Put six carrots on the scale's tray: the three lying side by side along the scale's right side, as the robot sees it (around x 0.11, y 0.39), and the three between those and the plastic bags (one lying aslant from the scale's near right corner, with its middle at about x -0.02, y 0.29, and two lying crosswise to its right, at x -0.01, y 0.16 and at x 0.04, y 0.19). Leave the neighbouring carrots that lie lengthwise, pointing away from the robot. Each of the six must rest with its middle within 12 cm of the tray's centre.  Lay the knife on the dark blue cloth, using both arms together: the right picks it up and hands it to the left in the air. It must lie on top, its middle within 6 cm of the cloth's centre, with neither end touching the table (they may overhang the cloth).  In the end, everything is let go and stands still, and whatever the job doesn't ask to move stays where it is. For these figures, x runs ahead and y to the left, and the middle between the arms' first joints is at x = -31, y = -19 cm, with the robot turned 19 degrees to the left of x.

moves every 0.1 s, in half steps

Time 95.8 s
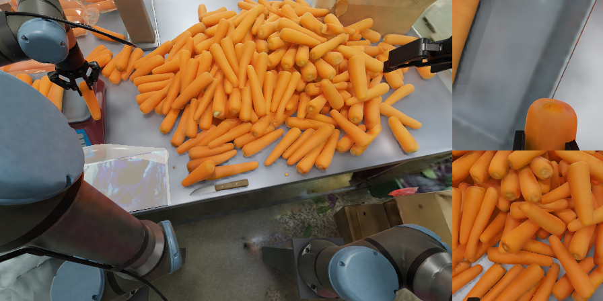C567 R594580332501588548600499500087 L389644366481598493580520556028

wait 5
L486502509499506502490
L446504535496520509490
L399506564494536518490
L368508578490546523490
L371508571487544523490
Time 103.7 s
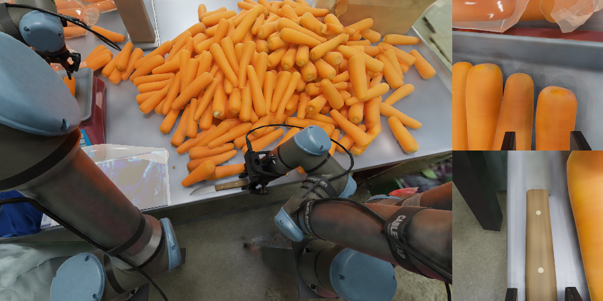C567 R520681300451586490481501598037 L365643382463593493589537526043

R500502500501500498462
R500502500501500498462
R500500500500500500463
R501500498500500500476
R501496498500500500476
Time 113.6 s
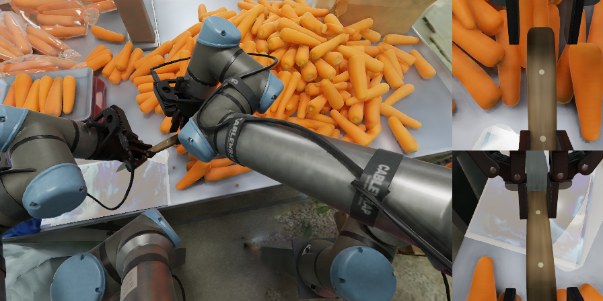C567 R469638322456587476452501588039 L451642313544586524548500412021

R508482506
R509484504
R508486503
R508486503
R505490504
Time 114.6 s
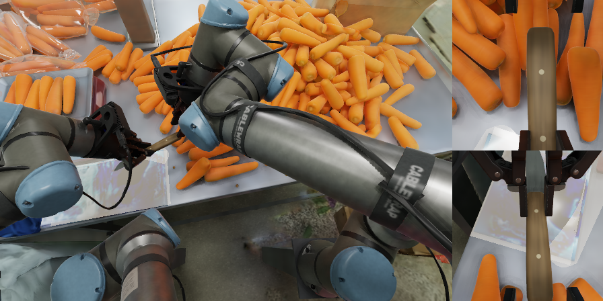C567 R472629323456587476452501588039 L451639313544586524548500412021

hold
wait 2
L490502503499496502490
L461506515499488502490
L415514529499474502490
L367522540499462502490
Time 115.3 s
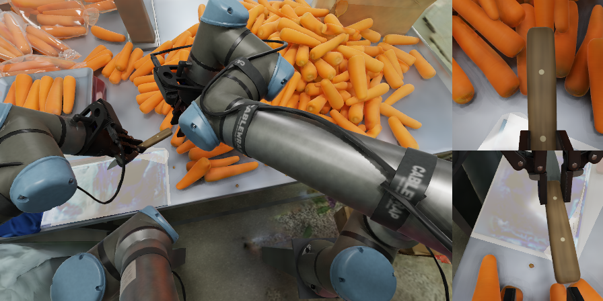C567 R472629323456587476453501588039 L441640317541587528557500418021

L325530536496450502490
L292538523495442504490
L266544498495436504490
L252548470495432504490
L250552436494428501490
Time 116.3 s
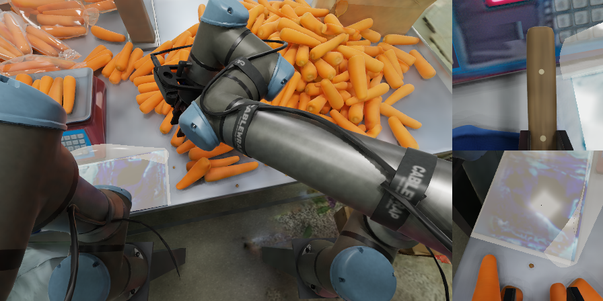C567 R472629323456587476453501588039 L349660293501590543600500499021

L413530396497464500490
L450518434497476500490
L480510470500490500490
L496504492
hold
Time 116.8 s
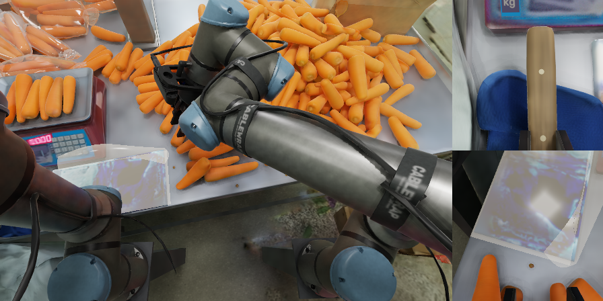C567 R472629323456587476453501588039 L337664279493591541599500516021

hold
hold
L503512500
L503522500
L500528500
L500524500497502500490
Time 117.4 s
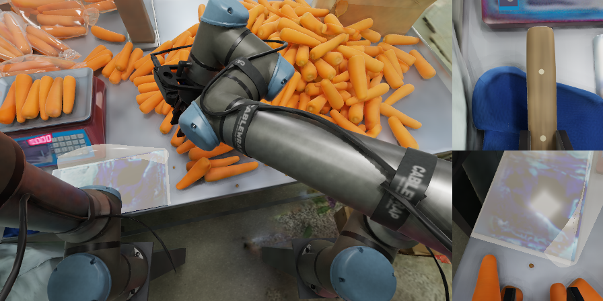C567 R472629323456587476453501588039 L338667279493591541599500516021

L500522500
L502520501
L500514500
L500510500
L500510500
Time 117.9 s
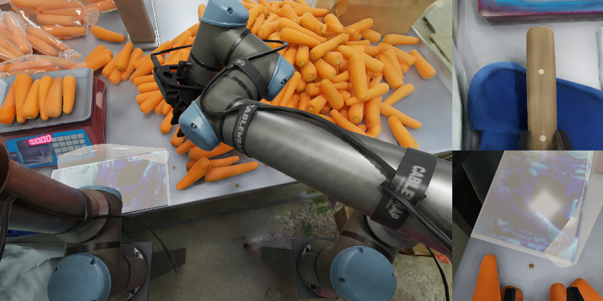C567 R472629323456587476453501588039 L338671279493591540599501515021

L500508500500500500514
L500504500500500500510
L500500500500500500510
L500500500500500500505
L501492498
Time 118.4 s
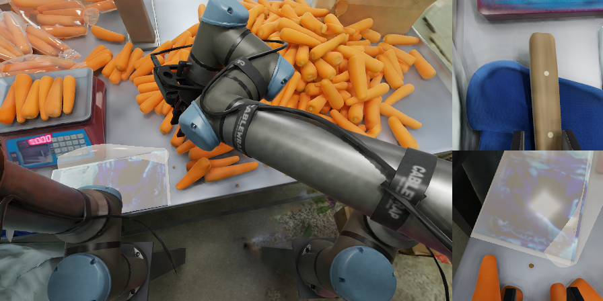C567 R472629323456587476453501588039 L338671279493591540599501515030

L502482497
L501472496
L499468494
L498472493
L498484496
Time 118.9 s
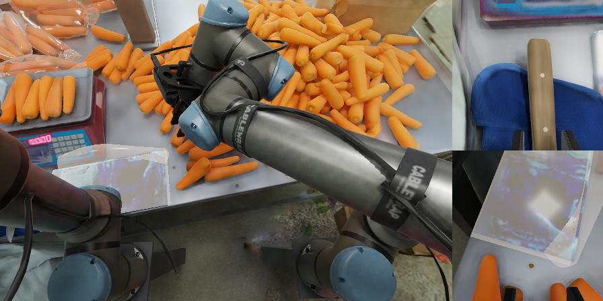C567 R472629323456587476453501588039 L338666278493591540599501515030

L498494499
hold
hold
L497486498
L495454494
L492416487
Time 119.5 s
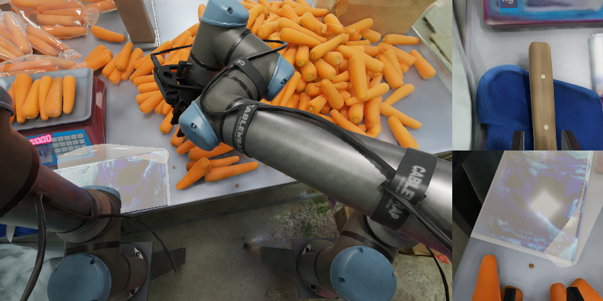C567 R472629323456587476453501588039 L338663277494591540599500515030

L498390486
L505390486
L509418492
L504460495
L501490498
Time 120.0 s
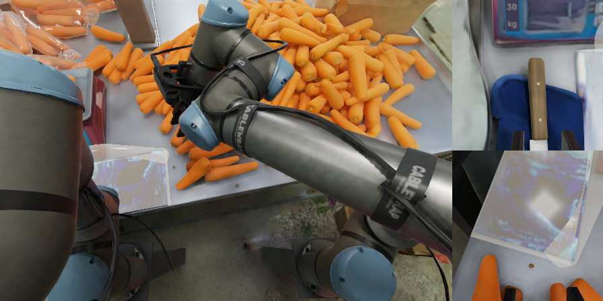C567 R472629323456587476453501588039 L339643275493591540599501515030

hold
hold
hold
hold
hold
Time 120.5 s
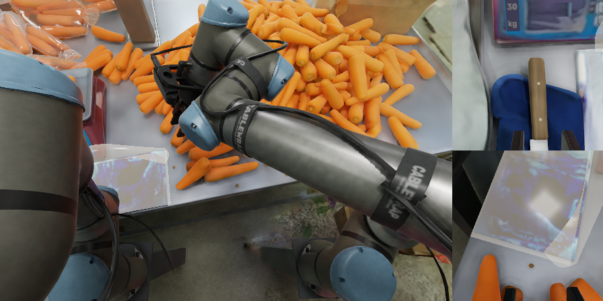C567 R472629323456587476453501588039 L339643275493591540599501515030

hold
hold
hold
hold
hold
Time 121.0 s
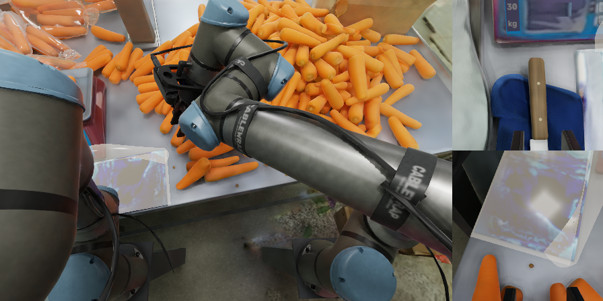C567 R472629323456587476453501588039 L339643275493591540599501515030

hold
hold
hold
hold
hold
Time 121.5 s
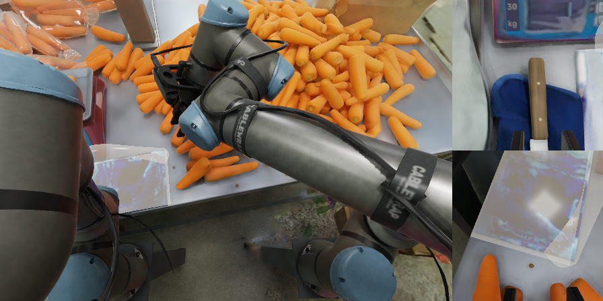C567 R472629323456587476453501588039 L339643275493591540599501515030

done
